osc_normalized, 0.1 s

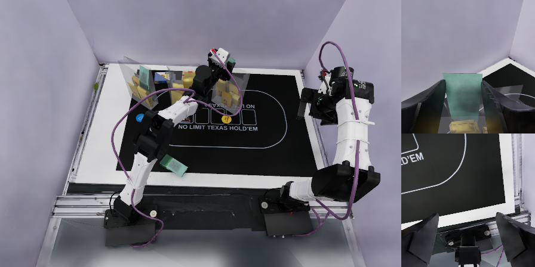R 254 -390 252, 38 -12 -92, -31 -95 0, 86. L 549 -122 271, 75 -64 18, -65 -76 -4, 51. Camera -147 67 933, 48 -6 -88, -8 -100 2

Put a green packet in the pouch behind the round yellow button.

[0.000, 0.000, 0.000, 0.000, 0.000, 0.000, -1.00, 0.000, 0.000, 0.000, 0.006, 0.003, -0.002, -0.62]
